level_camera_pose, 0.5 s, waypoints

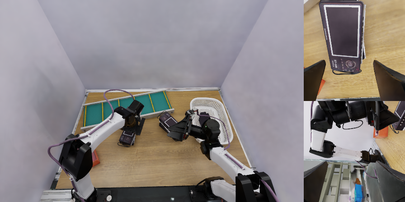R 88 642 320, -95 -1 32, 3 99 11, 86. L -134 776 391, -4 94 35, 95 14 -28, 86. Camera 887, 0 78 62, 100 1 0
R522660330405499532503599511086 L466694348496594535595514472086

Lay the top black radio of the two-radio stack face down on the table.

L462705349503594533597505475086
